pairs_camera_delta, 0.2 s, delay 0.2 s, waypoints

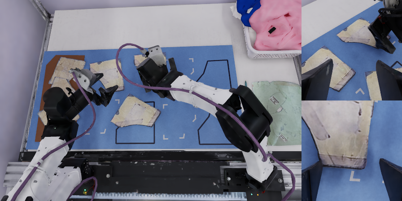R 43 -89 893, 0 -38 92, 95 -28 -11, 89. L -152 -67 755, 62 -69 37, 78 59 -22, 66. Camera 849, -7 -33 -94

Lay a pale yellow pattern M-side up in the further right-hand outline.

R: position x=-10 y=+4 z=+1 rotation rx=+0.8 ry=-7.1 rz=+3.0 | L: position x=+11 y=-2 z=-6 rotation rx=+7.8 ry=-2.0 rz=+8.4 grip=-1
